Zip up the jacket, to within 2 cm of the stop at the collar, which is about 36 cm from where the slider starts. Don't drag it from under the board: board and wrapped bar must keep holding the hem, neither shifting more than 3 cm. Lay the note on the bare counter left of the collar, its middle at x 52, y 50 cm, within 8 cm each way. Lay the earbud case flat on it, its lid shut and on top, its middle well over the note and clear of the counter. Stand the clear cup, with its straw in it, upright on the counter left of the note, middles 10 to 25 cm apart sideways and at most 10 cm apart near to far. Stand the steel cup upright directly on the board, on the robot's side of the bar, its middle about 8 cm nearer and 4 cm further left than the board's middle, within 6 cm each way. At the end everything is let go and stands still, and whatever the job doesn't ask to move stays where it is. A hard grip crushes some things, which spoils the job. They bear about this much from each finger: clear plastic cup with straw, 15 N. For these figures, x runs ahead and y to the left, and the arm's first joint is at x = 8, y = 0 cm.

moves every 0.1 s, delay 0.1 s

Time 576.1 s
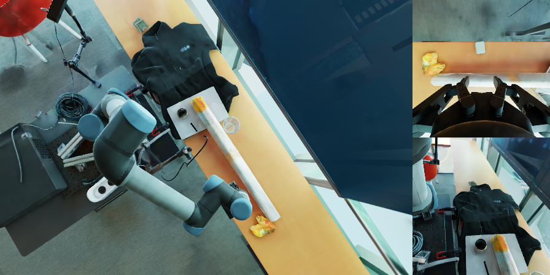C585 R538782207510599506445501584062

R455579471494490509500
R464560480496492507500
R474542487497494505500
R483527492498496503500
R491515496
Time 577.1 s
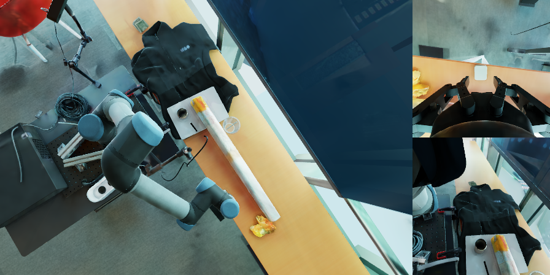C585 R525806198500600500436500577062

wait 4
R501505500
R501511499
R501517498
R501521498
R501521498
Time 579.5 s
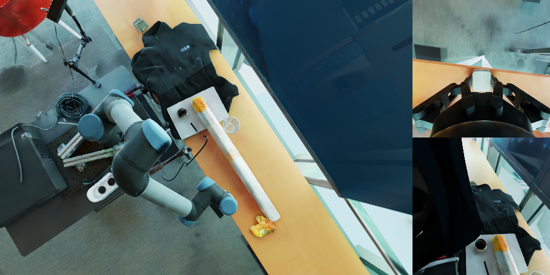C585 R525821197500600500436500577044

R500500500501500500460
R500500500501500500460
R500500500501500500460
hold
hold
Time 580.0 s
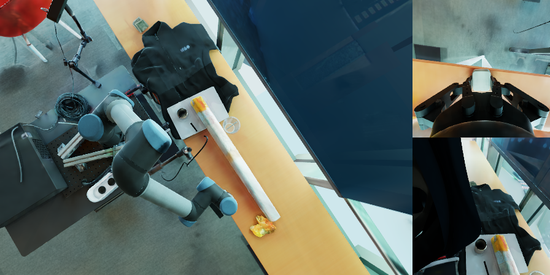C585 R525821197500600500436500577040

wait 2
R500492500
R500485500
R500465500
R500446500
R501450499
R502460499
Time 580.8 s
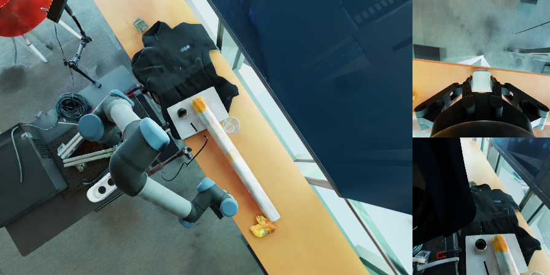C585 R525816197499600501436499577040

R502473498
R502483498
R502488498
R502491498
R502493499
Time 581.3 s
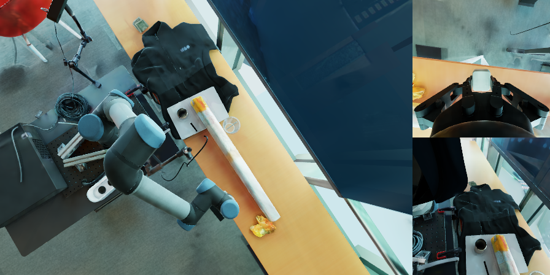C585 R525809197499600501436499577040

R502495499
R501497500
hold
hold
hold
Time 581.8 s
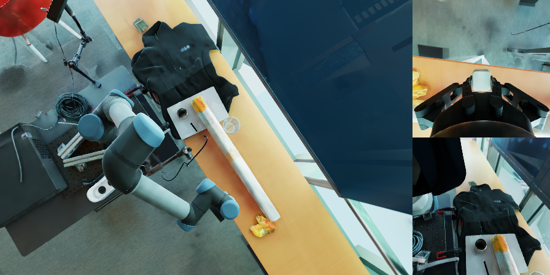C585 R525807197500600500436500577040

R500502500
R500502500
R500502500
R500502500
R500502500
R500502500
R500502500
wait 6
R503496504500501500490
R512486513502503499490
R526469529505506498490
R541447549508509496490
R554422571512513495490
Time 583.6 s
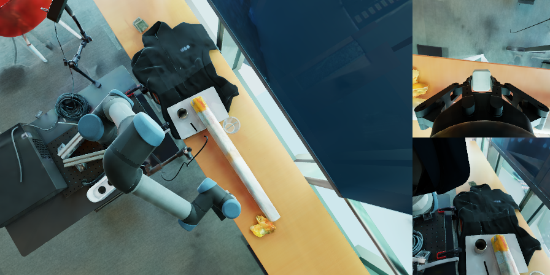C585 R528805200501600502438499578040

R546432561510511496490
R550414579513513496490
R551396599516515496490
R540412584514513497490
R540391606517515498490
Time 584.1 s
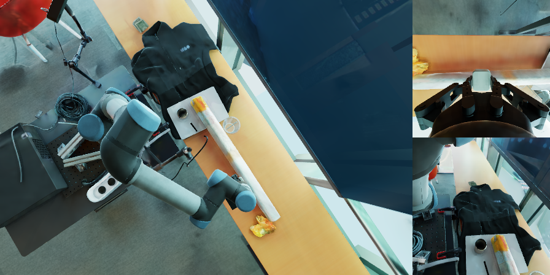C585 R543783221506599514449491585040

R527416581513511499490
R524394604516514501490
R516417581512511501490
R511394607516514503490
R506416583513511502490
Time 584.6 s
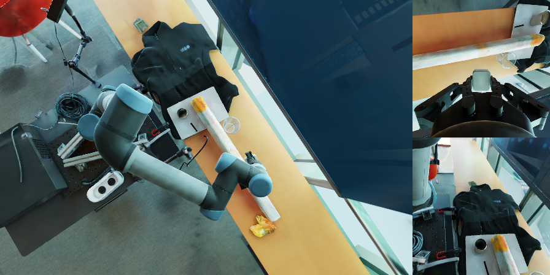C585 R552756249509595528461477589040

R498393608517513504490
R496416583513510504490
R486395606516512506490
R487418581513509505490
R476400600515511507490
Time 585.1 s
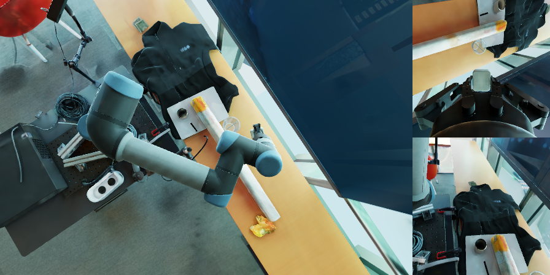C585 R553729277510590541473462589040

R479423576512508506490
R469409591514510508490
R474430568511507506490
R465420578512508508490
R460418579512508509490
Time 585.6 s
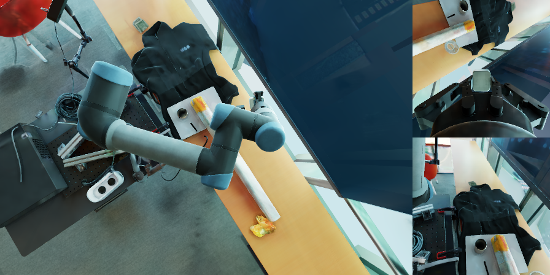C585 R547704302508585553485449585040

R458420577512508509490
R463433563510506508490
R472453543507504505490
R482470526504503503490
R489483514
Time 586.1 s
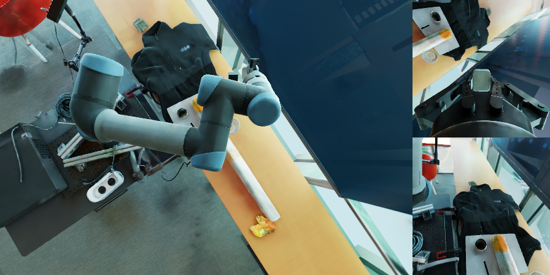C585 R537684322505579561496439579040

R493490507
R495493504
R496494503
R497496502
R498497501
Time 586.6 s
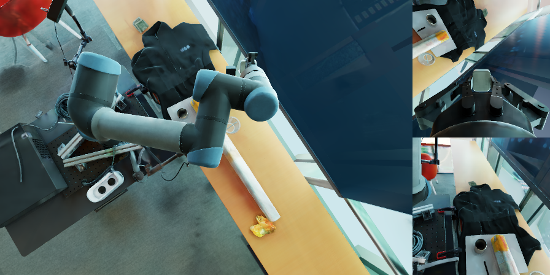C585 R535682324505578562497438578040

hold
hold
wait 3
R501505504499499501490
R501515518498498503490
R500532539496497505490
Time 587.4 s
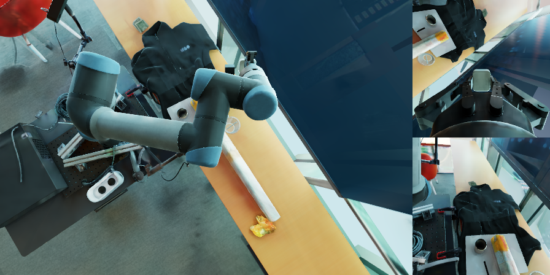C585 R534681325505578562497438579040

R498553566493496509490
R492576595490496512490
R492566581491497510490
R482582602488496511490
R484564577491497508490
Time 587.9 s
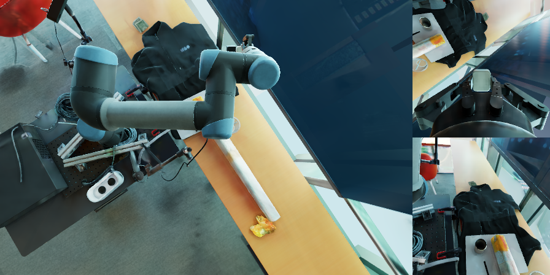C585 R533695344496583556499444583040

R471583601487496510490
R476566578490497508490
R458588606486497509490
R465570582489498506490
R442592609485497507490
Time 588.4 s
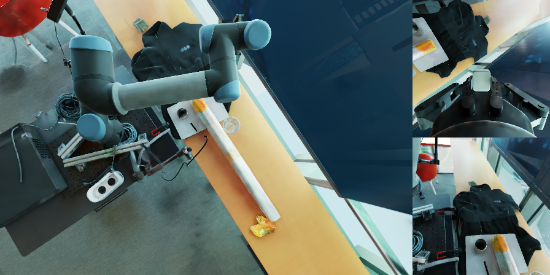C585 R525716372487588546500453588040

R452573584488498505490
R425595607484497504490
R439575582487498503490
R410596602484498502490
R427576577487499501490
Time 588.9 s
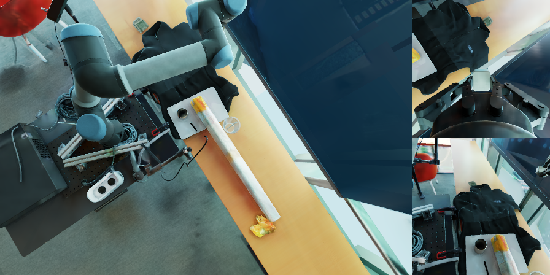C585 R508739401481593533500466594040

R397595592484499499490
R418574568488499499490
R387592578486499497490
R411571557489499498490
R382586563487499495490
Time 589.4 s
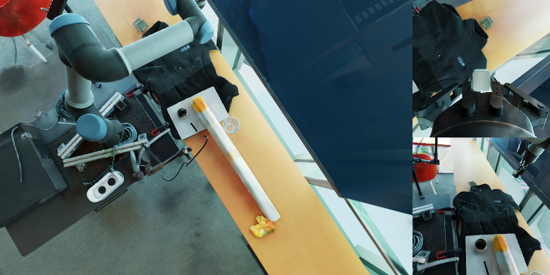C585 R481763426482596520498480598040

R408567545490500496490
R382580547489500494490
R409561532492500495490
R387571531491500493490
R414555521493500494490
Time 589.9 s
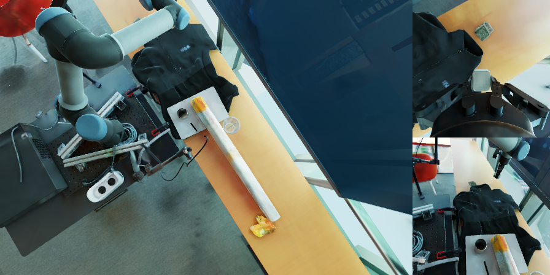C585 R450784441487599509497490599040

R397562518493500493490
R389564513494500492490
R410552508495500493490
R410551504496500493490
R422544499496500493490
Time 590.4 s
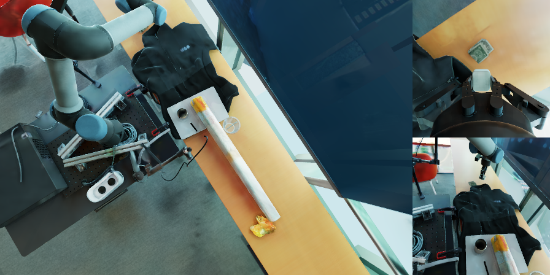C585 R420800447494600503496497600040

R437536497497500495490
R456527497498500496490
R473518497
R486512497
R493509497
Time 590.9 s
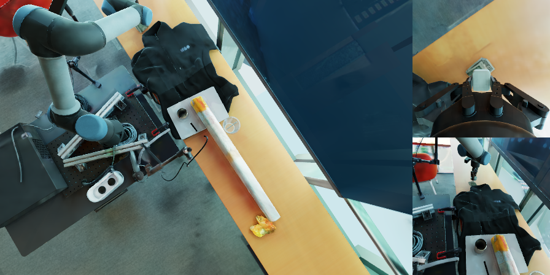C585 R403809448500600501496499600040

R497507497
R498505498
R500504498
hold
hold
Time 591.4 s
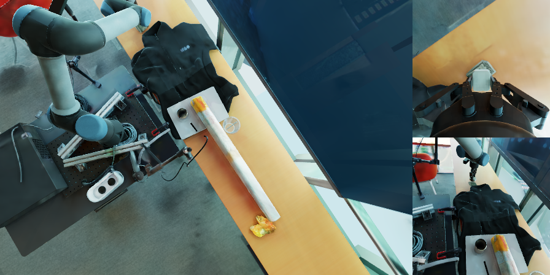C585 R402811447500600500496500600040

hold
hold
R501498501
R501498501
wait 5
R500505500
R500511500
R500517500
R500523499
R499521499
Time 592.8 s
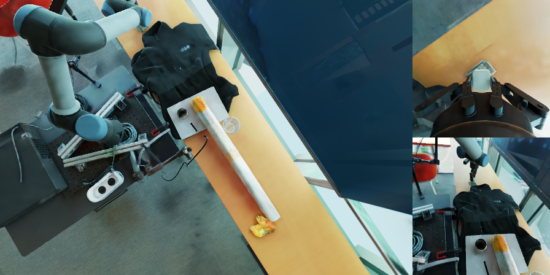C585 R402812447500600500496500600040

R499520499
R499518498
R499516498
R499514498
R499511498
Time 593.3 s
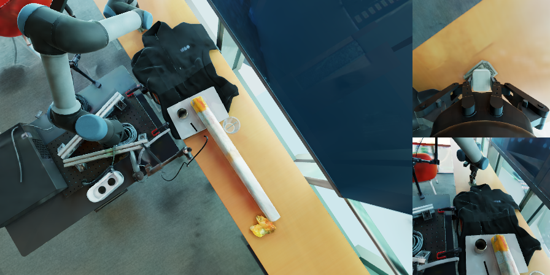C585 R402817447500600500496500600040

R499508498
R499506498499500500514
R499505498499500500513
R499504498499500500513
R499503499500500500513
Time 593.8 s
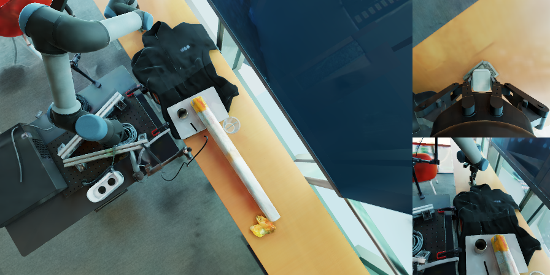C585 R402819447500600500496500600042

R499501499500500500510
hold
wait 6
R500489501
R500479501
R500459501500500500531
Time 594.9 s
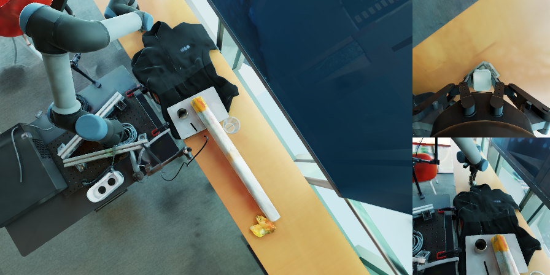C585 R402819447500600500496500600054

R501442501500500500531
R503430497500500500531
R506423492500500500531
R509420488500500500517
R511419485
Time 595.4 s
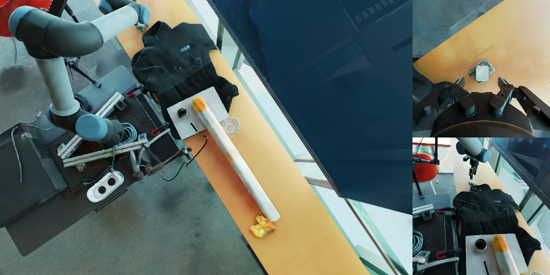C585 R402803446500600499496501600084

R512418484
R513418483
R510437487
R508456491
R505474495
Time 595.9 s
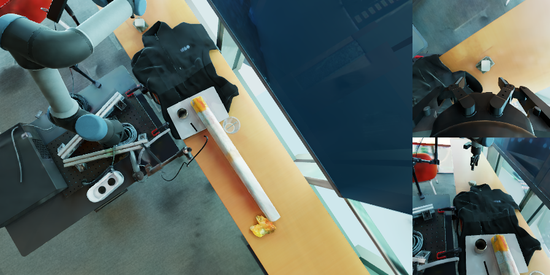C585 R405781441500600499496501600085

R504486498
R503493499
R502499500
R501502501
R500504501
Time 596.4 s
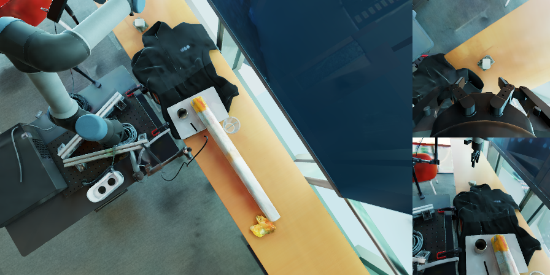C585 R406774440500600500496500600085

R499505501
R499505501
R499505501
R499505500
R499504499
R498502499
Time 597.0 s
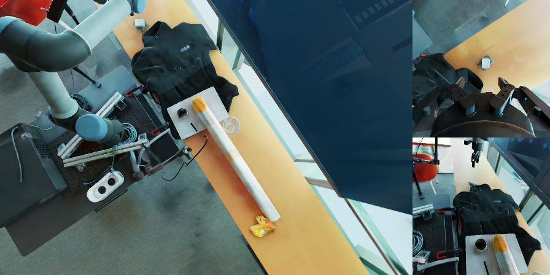C585 R406775441500600500496500600085

R498501499
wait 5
R503500499
R510502497499499499500
R521505493497497498500
R535509487495494496500
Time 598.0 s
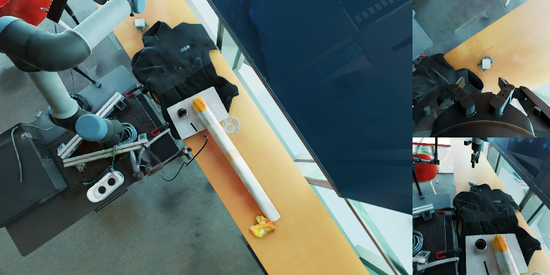C585 R406776440500600499496501600085

R550513480492491495500
R564517473489488493500
R578520466486485493500
R589522458483483493500
R598523449480480494500
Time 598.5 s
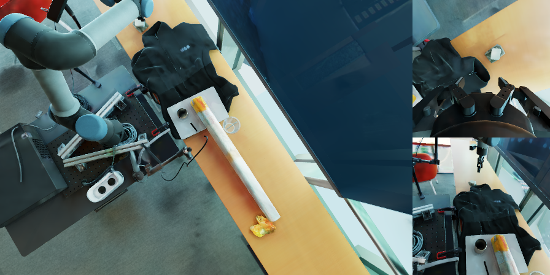C585 R421780434506599490486510598085

R605523440477478495500
R610523431474476497500
R586517444480481499500
R587516438478481501500
R590515430476479503500
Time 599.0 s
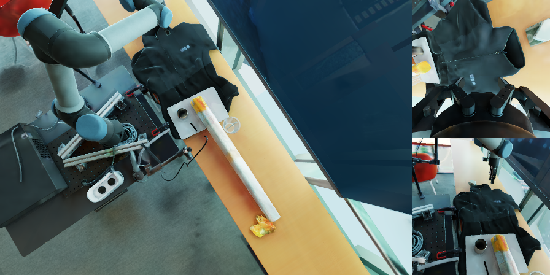C585 R450787416515594470466533588085

R598515418471477506500
R579511433477481506500
R581510425474480509500
R582509417472479512500
R588509405469478516500
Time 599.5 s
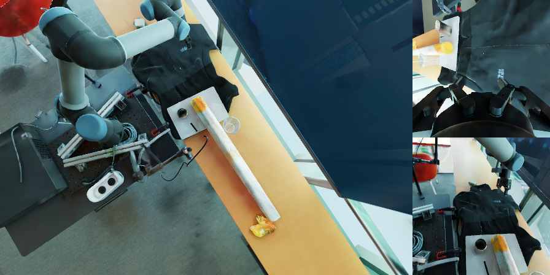C585 R475791395519585451447551568085

R570506423475482513500
R570505417473482516500
R569504412472482519500
R572503403470481524500
R572502396469481528500
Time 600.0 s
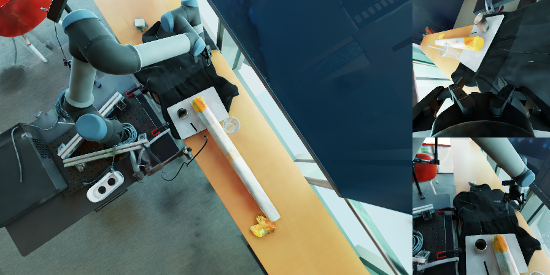C585 R498793370519571432427557539085

R570501395469482531500
R564501396470483532500
R559500400472485532500
R552500406474486532500
R546499414476488531500
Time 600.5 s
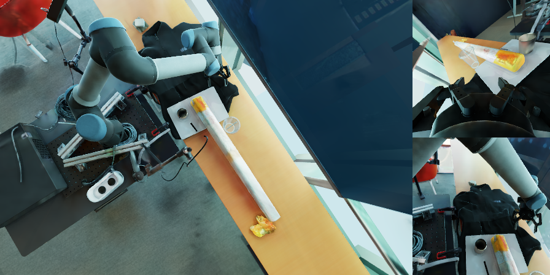C585 R517794339514551415408538507085

R540499423479490529500
R534499432482492526500
R528499443485494522500
R521500454488496518500
R515500467492497513500
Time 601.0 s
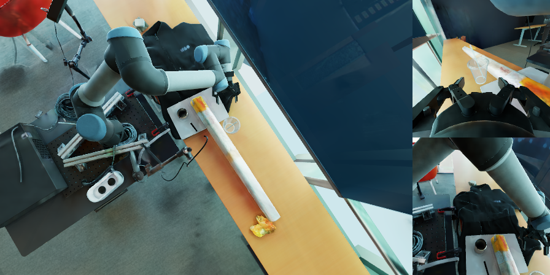C585 R529794317511535407401509492085

R510500479495498508500
R507500487497499505500
R504500493
R503500496
R502500497
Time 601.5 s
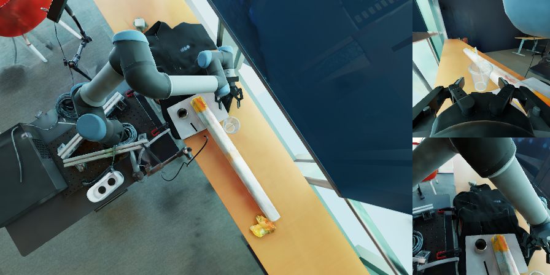C585 R531794311510531406401500489085

R502500498
R502500498
hold
hold
hold
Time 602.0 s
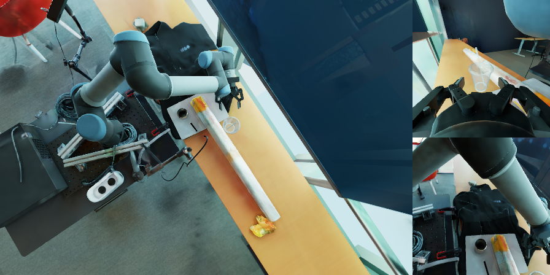C585 R532794310510531405401499489085

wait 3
R500503496
R501506490
R502509485
R502511482
R502513480
R502513479
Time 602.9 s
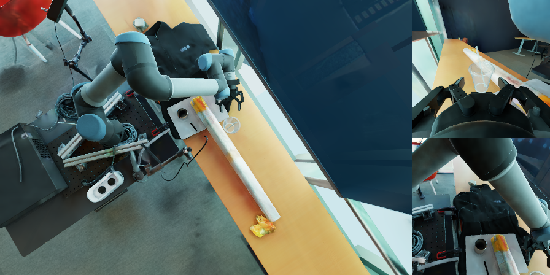C585 R533795307510531405401500489085

R502514479
R502513479
R502513479
R502512478
R502511478
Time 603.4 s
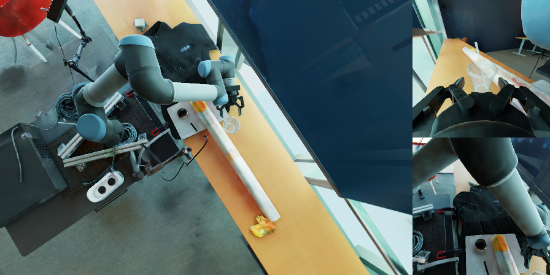C585 R534799301510531405401500489085

R501511477
R501508482
R501508482
R501508481
R501508479
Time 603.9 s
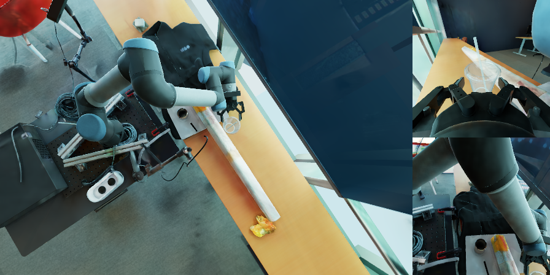C585 R534802295510531405401500489085

R500506483
R500506484
R500505485
R500505488
R500504491
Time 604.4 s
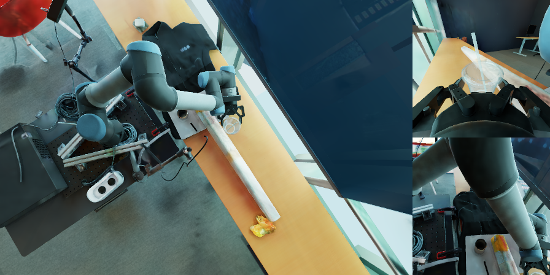C585 R535803290510531405401500489085

R499502494
R498500496
R498498498
R497497498
R498492499
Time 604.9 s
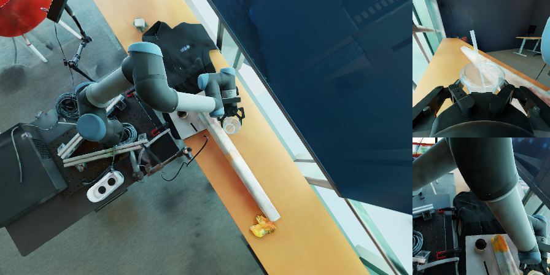C585 R535804288510531405401499489085

R498488499
R499480499
R499472500
R499454503
R499438506
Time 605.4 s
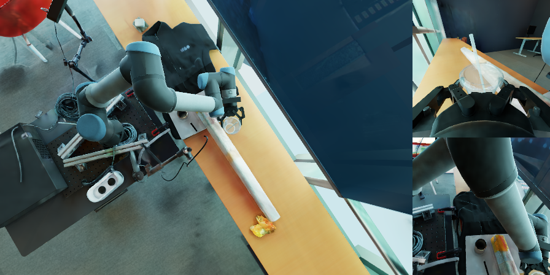C585 R535800288510531405401499489085

R498434509499500499500
R498435511497500499500
R498439513496500498500
R498442514495500498500
R499456512496500498500
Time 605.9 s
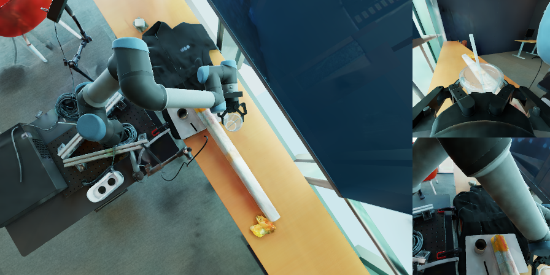C585 R534783290510529405401499490085

R499469509497500499500
R500480506
R500488504
R500491503
R500493502
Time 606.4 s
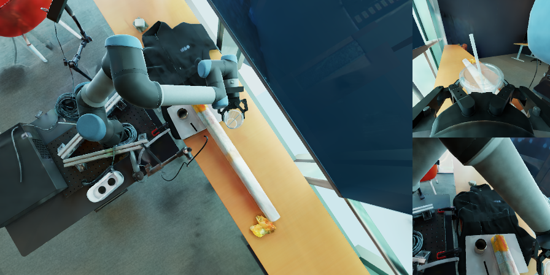C585 R534775292509526404401499490085

R500495502
R500496501
hold
hold
hold
